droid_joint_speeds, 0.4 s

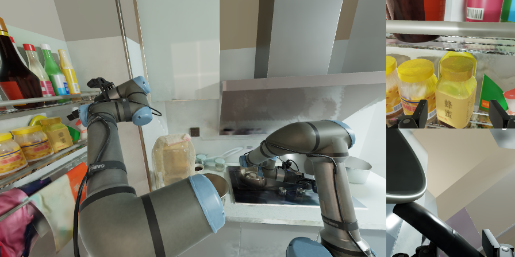R joints -81 -115 -107 -131 25 122, 422 -618 173, -27 -96 -2, -59 15 79, 52. L joints -54 -55 -100 -67 148 -38, 180 548 658, -16 93 -33, 98 17 0, 71. Camera -337 1 757, 95 12 -30, 11 -99 -6

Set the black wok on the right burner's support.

[0.00, 0.00, 0.00, 0.00, 0.00, 0.01, 0.00, 0.00, 0.00, 0.00, 0.00, 0.00, 0.00, 0.18]
